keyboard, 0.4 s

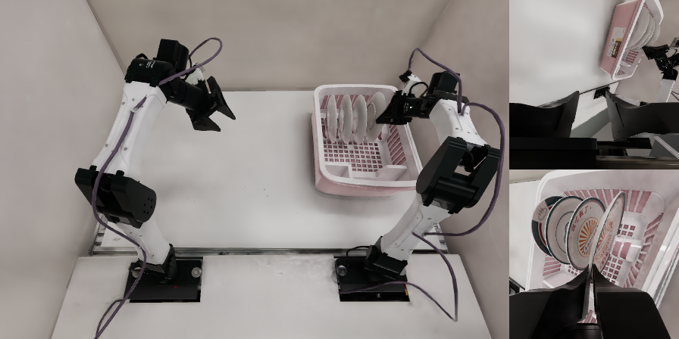R 418 674 567, -42 67 61, 91 35 24, 4. L -90 548 458, 56 77 30, 76 -62 19, 58. Camera 843, -1 88 48, 100 1 0

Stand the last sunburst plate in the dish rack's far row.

R> d8 f23 x4
